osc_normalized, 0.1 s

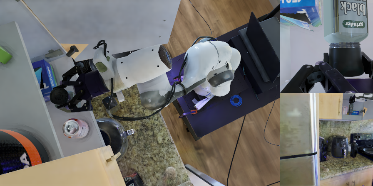R 707 -96 777, 93 -16 -32, 17 99 1, 54. Camera 540 116 1469, -8 -17 -98, -90 44 0

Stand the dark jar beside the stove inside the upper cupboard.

[-0.010, 0.004, 0.023, 0.000, -0.008, 0.002, 0.69]
